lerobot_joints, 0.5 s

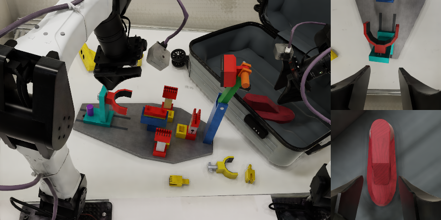R joints -10 100 77 -68 -41 -92, 320 -276 114, 9 65 -76, 99 -14 0, 54. L joints -19 86 88 -83 15 79, 258 208 210, 7 -29 -95, -98 13 -11, 42. Camera -252 190 710, 63 -15 -76, -8 -99 13
{"right_j1.pos": -10.2, "right_j2.pos": 100.0, "right_j3.pos": 76.5, "right_j4.pos": -68.1, "right_j5.pos": -40.9, "right_j6.pos": -92.0, "right_grip.pos": 63, "left_j1.pos": -18.7, "left_j2.pos": 86.2, "left_j3.pos": 88.3, "left_j4.pos": -83.1, "left_j5.pos": 14.9, "left_j6.pos": 78.9, "left_grip.pos": 48}

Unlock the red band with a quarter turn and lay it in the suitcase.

{"right_j1.pos": -10.2, "right_j2.pos": 100.3, "right_j3.pos": 76.5, "right_j4.pos": -68.0, "right_j5.pos": -39.9, "right_j6.pos": -92.0, "right_grip.pos": 64, "left_j1.pos": -22.6, "left_j2.pos": 88.4, "left_j3.pos": 76.9, "left_j4.pos": -75.5, "left_j5.pos": 15.6, "left_j6.pos": 78.4, "left_grip.pos": 48}
